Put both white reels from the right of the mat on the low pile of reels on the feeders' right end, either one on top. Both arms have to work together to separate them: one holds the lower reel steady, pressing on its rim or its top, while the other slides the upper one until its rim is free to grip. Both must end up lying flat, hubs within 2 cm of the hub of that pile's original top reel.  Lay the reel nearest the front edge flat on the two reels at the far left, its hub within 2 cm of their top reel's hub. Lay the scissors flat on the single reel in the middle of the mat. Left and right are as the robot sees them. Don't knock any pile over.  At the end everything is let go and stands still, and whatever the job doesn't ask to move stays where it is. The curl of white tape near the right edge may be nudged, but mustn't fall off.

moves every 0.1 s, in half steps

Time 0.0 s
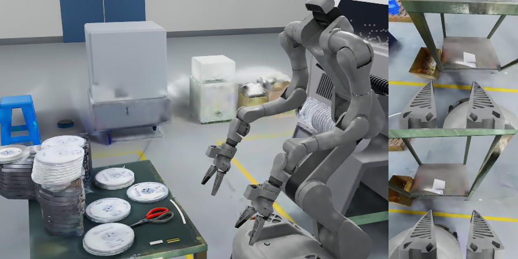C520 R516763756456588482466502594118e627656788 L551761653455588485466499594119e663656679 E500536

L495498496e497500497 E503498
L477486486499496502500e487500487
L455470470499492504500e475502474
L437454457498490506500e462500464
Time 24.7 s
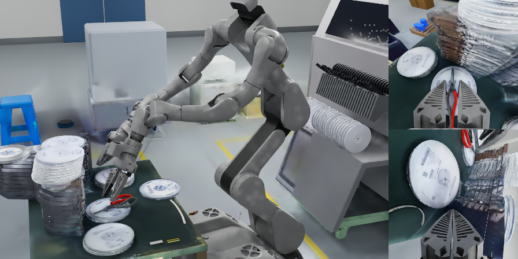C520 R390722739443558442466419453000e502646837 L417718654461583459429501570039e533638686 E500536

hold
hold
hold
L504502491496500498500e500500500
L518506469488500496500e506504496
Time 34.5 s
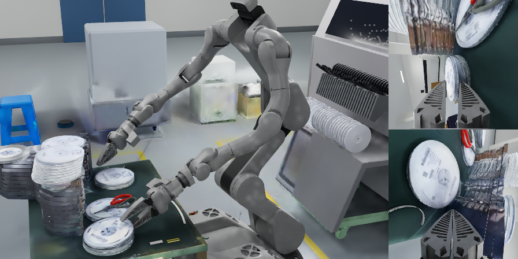C520 R390723739443558442466419453000e502646837 L439721611426540446532592523039e575648671 E500536

L507494499507498490500
L513492504
L520500510
L521502508
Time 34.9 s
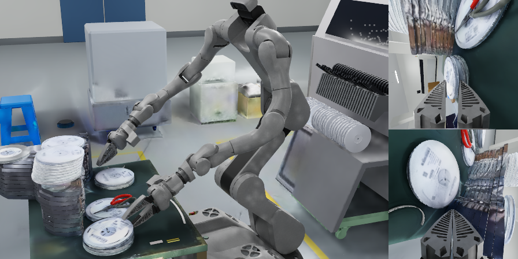C520 R390723739443558442466419453000e502646837 L441720612427542447534591526039e577648670 E500536

L514502503
L513502504
L513500504
L513500504
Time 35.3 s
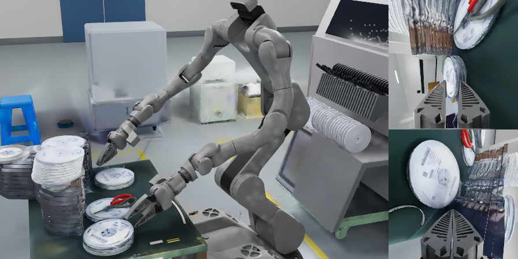C520 R390723739443558442466419453000e502646837 L443720614427543447534591526039e580648671 E500536

L514494503
L513488504
L513486504
L513484504
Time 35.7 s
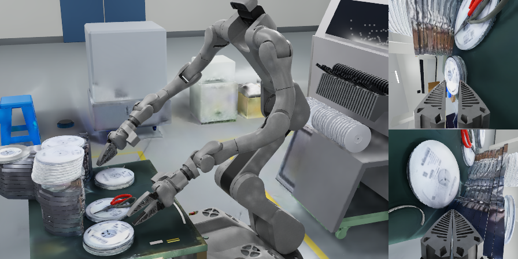C520 R390723739443558442466419453000e502646837 L445718615427543447534591526039e583648671 E500536

L514484503
L513486504
L510492503
L507498499
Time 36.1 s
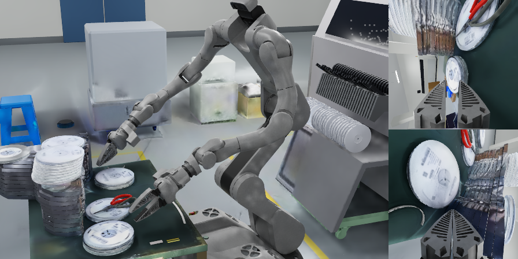C520 R390723739443558442466419453000e502646837 L447715616427543447534591525039e585648671 E500536

L504500496
L504500497
hold
hold
hold
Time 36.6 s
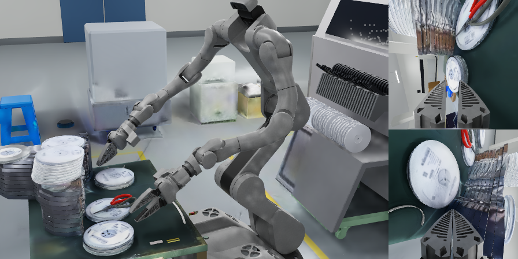C520 R390723739443558442466419453000e502646837 L447715616427543446534590525039e585648671 E500536

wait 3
L479498525497510501500e496498496
L428490594493532505500e482494487
L379484688490558511500e464488478
L375486759489578513500e454484470
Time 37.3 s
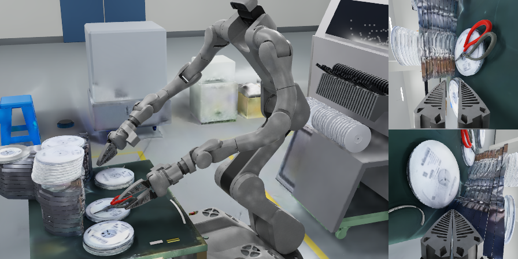C520 R390723739443558442466419453000e502646837 L431714644412537468535593510039e581646668 E500536

L411498798494588513500e453478465
L470514801498586508500e454476466
L526526761503576504500e461476467
L554528692506560501500e470478474
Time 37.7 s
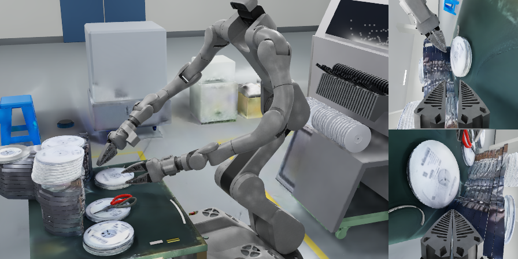C520 R390723739443558442466419453000e502646837 L429718702408532523530595490039e573643663 E500536

L545520607504536500500e482486482
L518508536503514499500e491494491
L503500504
hold
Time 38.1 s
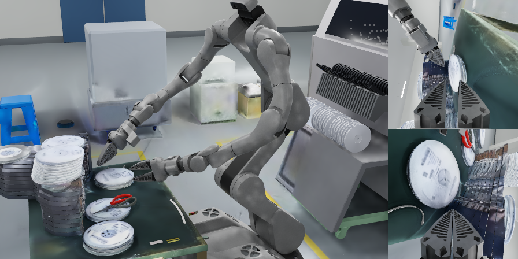C520 R390723739443558442466419453000e502646837 L433720711411532533529595488039e571641661 E500536

hold
hold
hold
hold
hold
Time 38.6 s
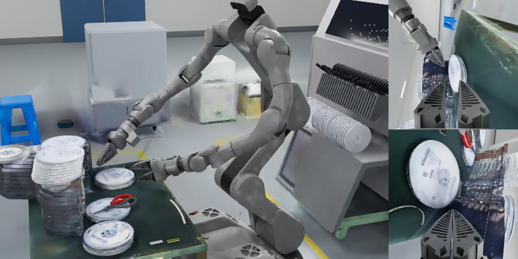C520 R390723739443558442466419453000e502646837 L433720711411532533530595489039e571641661 E500536

hold
R499510502 L500510500500500500511
R499518502 L499520502500500500511
R501522498 L497522505500500500507
R497520496 L498522508
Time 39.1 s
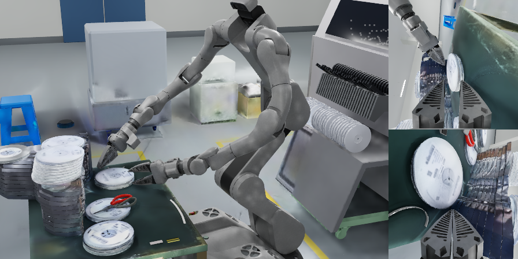C520 R390727739443558442466419453000e502647836 L433723710411532533530595489048e570642662 E500536

R497520496 L499518506
R497520496 L501512507
R499514497 L496506507
R499510497 L495504511
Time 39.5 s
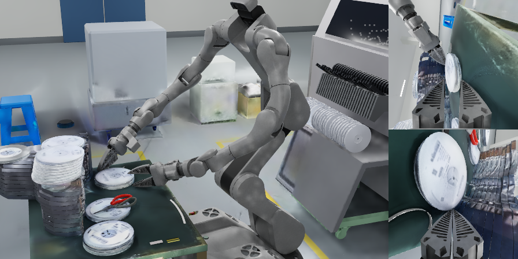C520 R390730740443558442466419453000e502648834 L432725710411532532530595490048e568642663 E500536

R499504497 L493500510
L491500509
R500498496 L491502509
R502500492 L492502512
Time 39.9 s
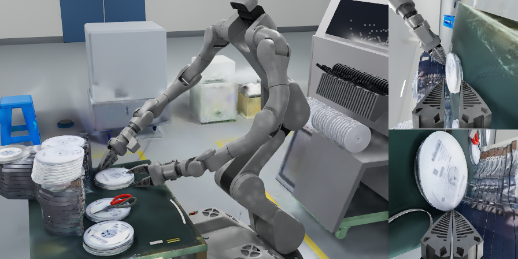C520 R390731739443558442466419453000e502648834 L430725711411531532530595490048e566642664 E500536

R510502489 L495502511
R514502489 L498502508
R517502488 L501502507
R519504489 L501502507
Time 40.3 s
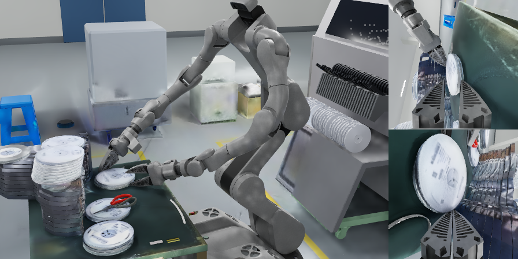C520 R392730737443557441467418453000e503648833 L429725711411531532530595490049e566643664 E500536

R519504489 L499502506
R521506488 L499502506
R521506488 L499502506
R522506487 L500500504
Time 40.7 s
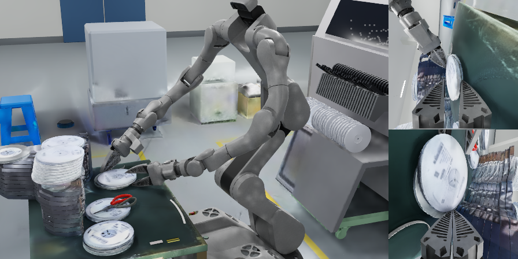C520 R395730735442557442467418453000e505649833 L429725712411532533530595489049e565643665 E500536

R522508487 L499500502
R522508487 L497500501
R509500496 L500498500504500511486
R496494504 L505498498508500520486
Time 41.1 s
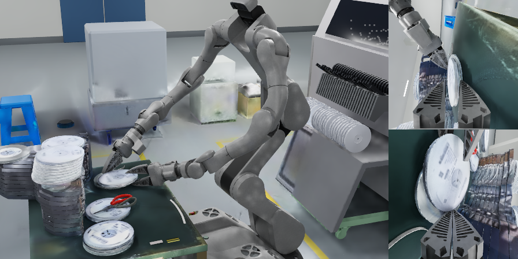C520 R397730733443557441467418453000e506649833 L430725712410526534525596491039e564643666 E500536

R488494514500502500500 L511498496509500522478
R484494519 L509496496507500521486
R483496521499506502500 L506498496505500512474
R483500521497508501500 L502498496504500506481
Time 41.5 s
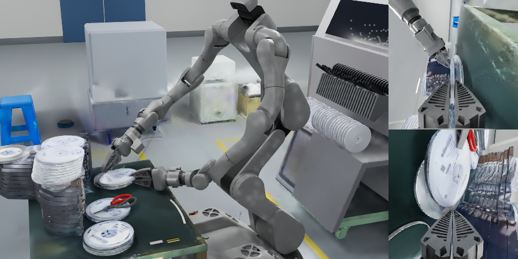C520 R395729735441557442467418453000e506649834 L432724712407514535513599495013e560645670 E500536

R482502522497508501500 L501496498501500503488
R482500522498508499500 L501500498500500500488
R487500516498506499500 L499498497500498500488
R488502514498506499500 L502496496501498503490
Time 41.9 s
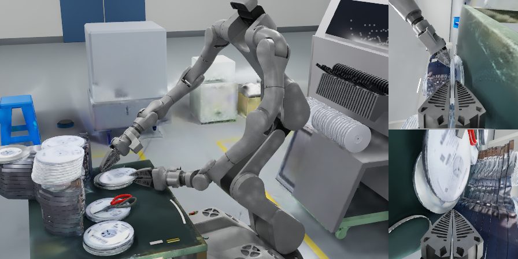C520 R392729738439556444466417455000e506649834 L432724712407513535512599496013e559645670 E500536

R489502517498506499500 L503488495
R487500516497506501500 L504488493
R489494513 L504484491501498503490
R493486510 L504482491
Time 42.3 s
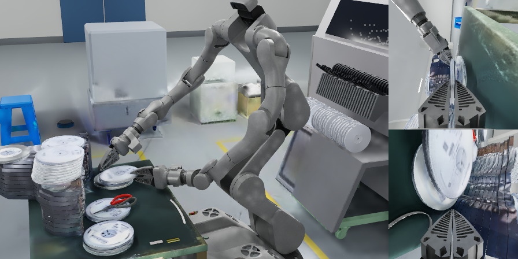C520 R391729740437555444466417457000e507649834 L433722712407511535511599496013e561645670 E500536

R496480507 L506482492501498503490
R496480509 L507480490502498505490
R496488507 L504486488
R496496507 L500490491
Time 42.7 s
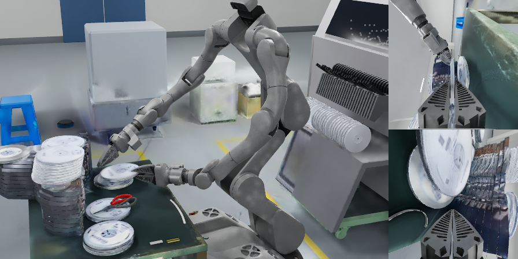C520 R390725739437554444466416457000e507648836 L434719712407509535508600496013e564645668 E500536

R498502508 L499492493
R498502508 L500492491
R496500507 L498492490
R497500505 L498494490
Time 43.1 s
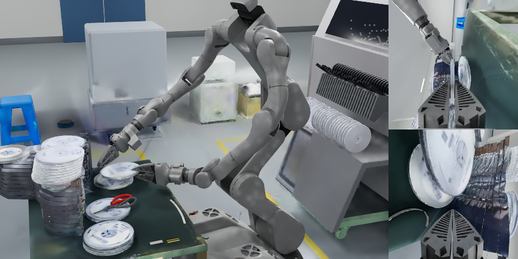C520 R390725740437555445465417457000e507648836 L435717712407509536508600496013e565644667 E500536

L500494491
L500494491502498501490
L497494492
L497496492
L497498492
L497498492
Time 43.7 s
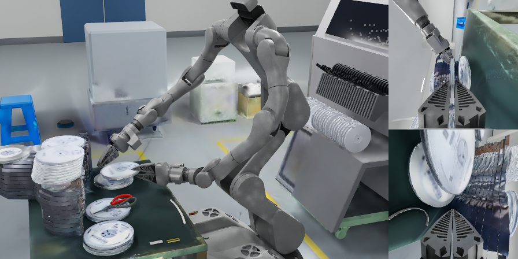C520 R390725741437555445465417457000e507648836 L435717711407508535508600497013e566644667 E500536

L497498492
L498498495
hold
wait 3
L492480494501502503490e497494492
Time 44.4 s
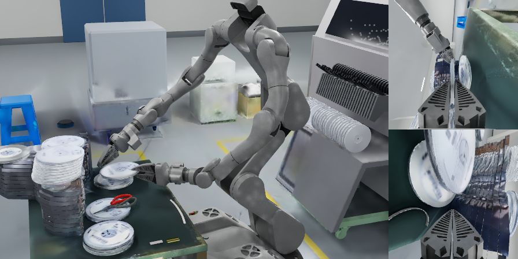C520 R390725741437555445465417457000e507648836 L435717711407508535508600497013e566644667 E500536

L473430478501510507490e491476469
L456366462500520513490e489454441
L454322457498528517490e487436427
L470312465494532517490e491430428
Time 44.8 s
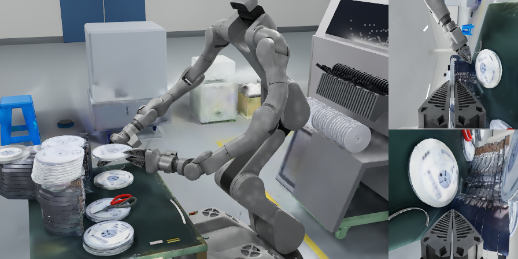C520 R390725741437555445465417457000e507648836 L428694704411501546499600498013e564636657 E500536

L489336477490530515490e496434440
L503396490491520509490e499454462
L505462498494510504490e500480482
L503494504
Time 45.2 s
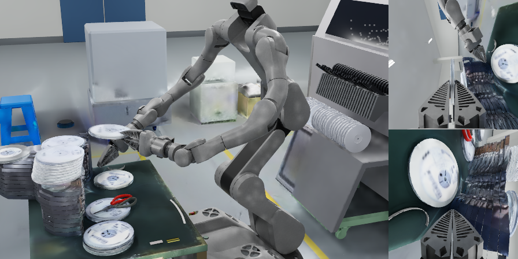C520 R390725741437555445465417457000e507648836 L426671700419496558491599494013e563627649 E500536

L501502503
L501504503
L501504503
L501504503
hold
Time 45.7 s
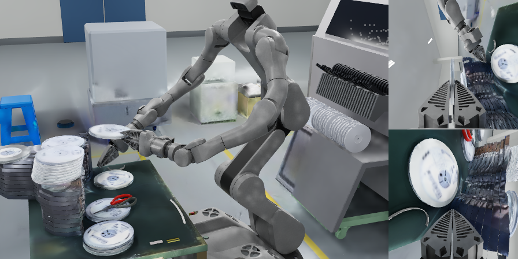C520 R390725741437555445465417457000e507648836 L426671700419496558491599494013e563627649 E500536

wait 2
L486502502500496500490e496504503
L446500504498490499490e479510512
L398494507499480497490e453516526
L360486508500472496490e434518538
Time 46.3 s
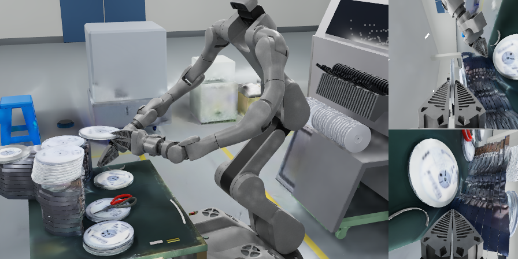C520 R390725740437555445465417457000e507648836 L413672701414500550494599491013e557629653 E500536

L344482516502468492490e420514547
L345478523505466489490e412508555
L360480529507468486490e413500557
L386482530508474484490e422494553
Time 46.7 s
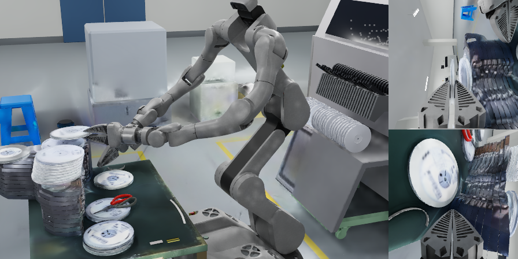C520 R390725740437555445465417457000e507648836 L384670706405508530506600493013e542631662 E500536

L419484529507480486490e440492544
L452490521504488491490e463494529
L479496510502496496490e483496512
L496502500
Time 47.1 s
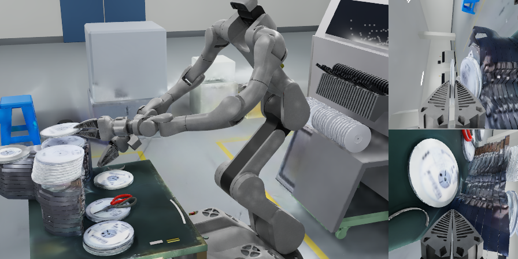C520 R390725740437555445465417457000e507648836 L376668710404512524512599496013e534630668 E500536

L499504497
L501504498
L501504498
L501504498
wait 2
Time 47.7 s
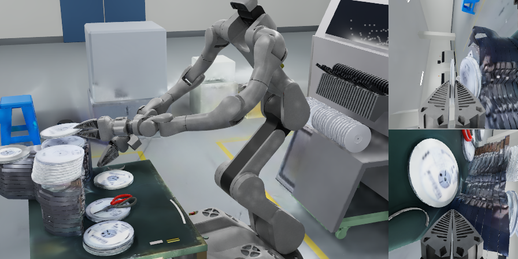C520 R390725740437555445465417457000e507648836 L376668710404513524512599496013e534630668 E500536

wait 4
R498508499 L500510500501500498490
R496516500 L499518502500500496490
R497520496 L499522502
R504522488 L499520502500500496490
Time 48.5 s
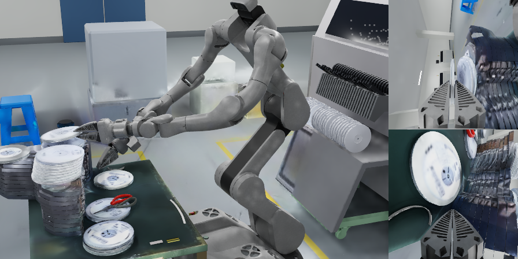C520 R389729742437555446464417457000e506649835 L376672709404515523515599496013e534630668 E500536

R506524487 L499522502498500495490
R504522488 L500520504
R504516488 L498514504497500487528
R504510488 L498506504495500479528
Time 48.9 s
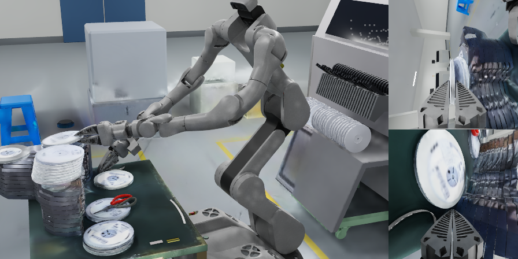C520 R389733741437555446464417458000e506650832 L376677710406524523523597494026e533629669 E500536

R509506487 L496492500495500479523
R514504485 L495490497495500479500
R519502480 L495492497495500479500
R521502477 L495492497495500479500
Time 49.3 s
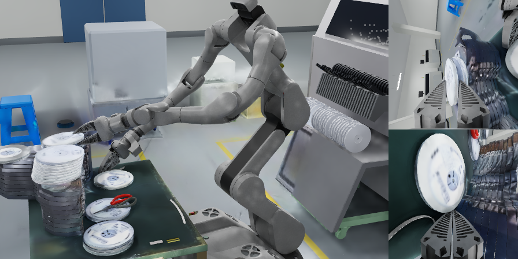C520 R391733739437555445464417458000e507650832 L376677710411540522539592490039e531625667 E500536

R520504479 L504490497496500489500
R522504478 L513490496
R524504479 L521498493
R524504479 L525502490
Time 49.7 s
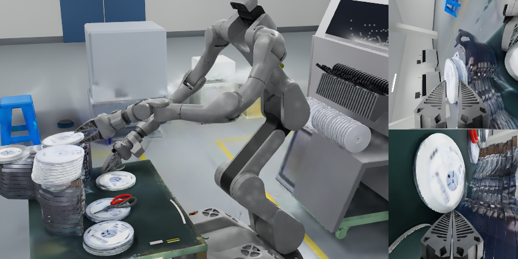C520 R394733736437555445464417458000e509651831 L379676710412542521541591490039e532625665 E500536

R521504479 L524500492
R520504479 L522500491
R522504478 L522498491
R522502478 L523498489
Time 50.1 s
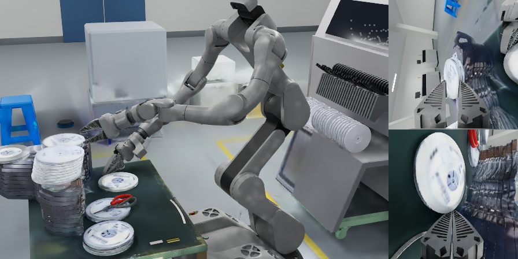C520 R397733733437555445464417458000e510652830 L383675708412542522541591490039e537627662 E500536

R509498491 L523498489500500500511
R494494504 L523500489500498500511
R487492507502498501500 L522502491499496502507
R483492507502496501500 L524504492
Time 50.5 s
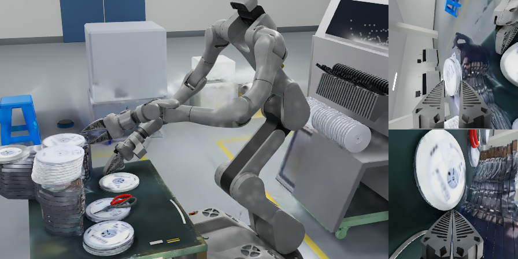C520 R397733734437555445465417457000e509651831 L388675707412542521541591491048e541629660 E500536

R484492492504484504500 L523502489498496504500
R482494482506474505500 L521502488498496504500
R483496476507470508500 L522502491499496502500
R481494475507472508500 L521500488500496504500
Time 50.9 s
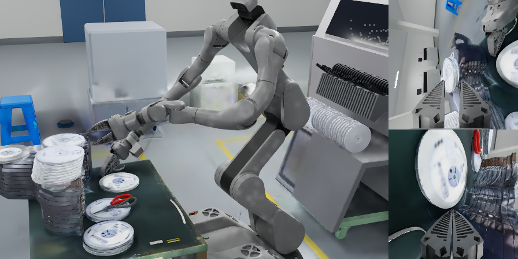C520 R394733731445556438475418449000e501649830 L392675706410540518540591492049e546631659 E500536

R484494474507472508500 L521502488500496504500
R482492473506470510500 L521504488499496502500
R485492472506470510500 L521500490498496504500
R485492472506470510500 L521500488498496504500
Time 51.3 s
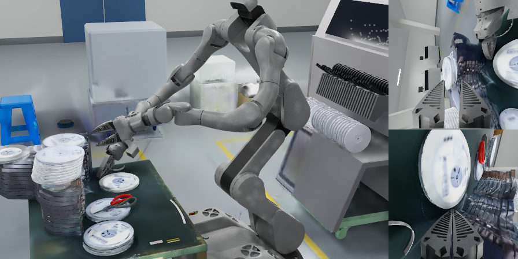C520 R391733727455556431490419441000e492645826 L397676704409539516538592493049e551633659 E500536

R486492470506470510500 L523500489499496502500
R487492467504472509500 L521498488498496504500
R495496475502484505500 L522500491498496504500
R503502486501494503500 L522502491500496504500
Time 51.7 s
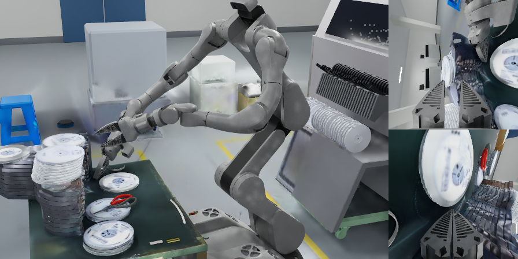C520 R389732723462556426502421439000e485642819 L402676703408537514537593494049e556635658 E500536

R515508492 L521500488500496504500
R518510496 L521502488499496502500
R522508496 L521498490498496504500
R526508497 L522498491498496504500
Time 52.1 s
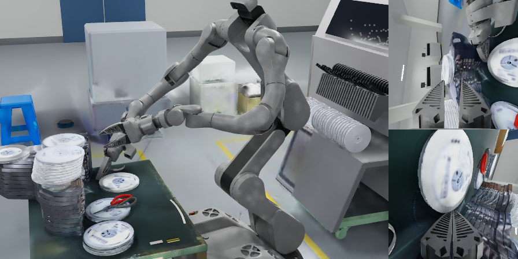C520 R392733721463556426503421439000e486643820 L406677702407536511535593495049e561636658 E500536

R529506496 L521500490498496504500
R532506494 L518500491
R530506495 L513498491499496502500
R530506495 L513496491
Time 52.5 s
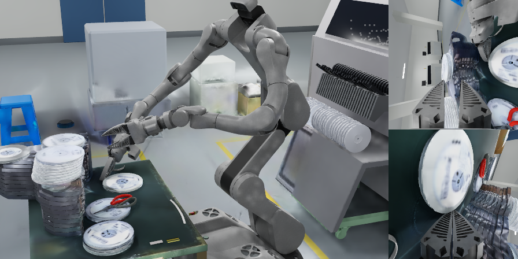C520 R397733720463556426504421439000e489644823 L409677700407535509535594496049e564637658 E500536

R532504494 L515498492500496504500
R530504493 L513500491
R530506495 L515500492
R530506493 L515496492498498504500
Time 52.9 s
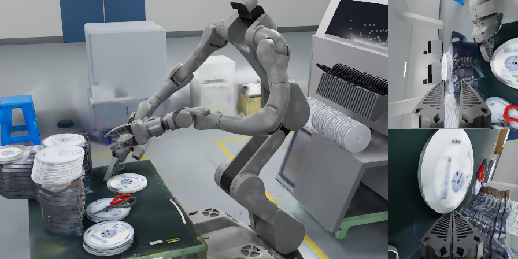C520 R402733719462556426504421439000e492645827 L413677699406533508533594497049e567638658 E500536

R530506493 L513496493
R532506494 L514498494499496502500
R532504494 L514496489
R528504494 L513498493
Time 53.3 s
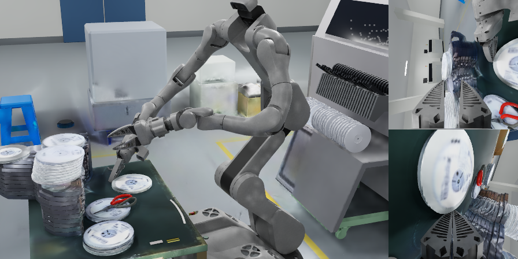C520 R407733717463556426504421439000e495646829 L416678698406533506533594498049e570638658 E500536

R528502494 L513498491498498504500
R530502493 L515496492498496504500
R528504494 L514498494
R528504494 L514498494498498504500
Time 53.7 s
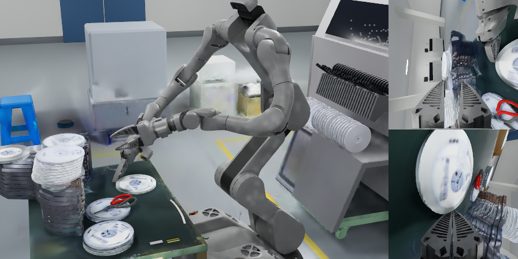C520 R412733716463556426503421439000e498647831 L419678698405532505531595498049e573638658 E500536

R530504493 L516498490498496504500
R528504494 L513498491
R528504494 L513496493500498504500
R530504495 L515496492
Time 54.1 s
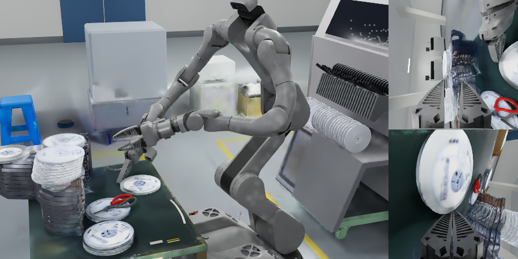C520 R417733714463556426503421439000e500647832 L422678696405530503530595499049e576639658 E500536

R528504494 L514500494499498502500
R528504494 L514498494
R530504493 L515496492498496504500
R528504494 L513496491
